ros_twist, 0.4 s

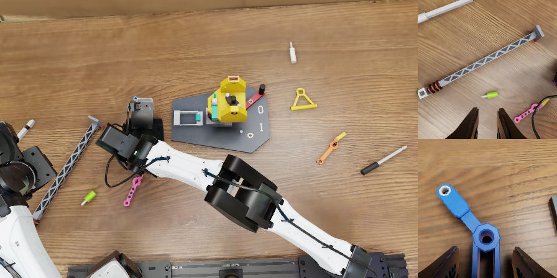R 404 213 19, 78 0 -63, -3 -100 -5, 43. L 209 383 257, 37 24 -89, 54 -84 0, 17. Camera 34 27 900, 33 2 -94, -4 -100 -4

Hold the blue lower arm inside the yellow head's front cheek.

right_twist: {linear: {x: 0.000, y: 0.000, z: 0.000}, angular: {x: 0.00, y: 0.00, z: 0.00}}
right_gripper: {position: 0.000}
left_twist: {linear: {x: 0.000, y: 0.000, z: 0.000}, angular: {x: 0.00, y: 0.00, z: 0.00}}
left_gripper: {position: 0.015}
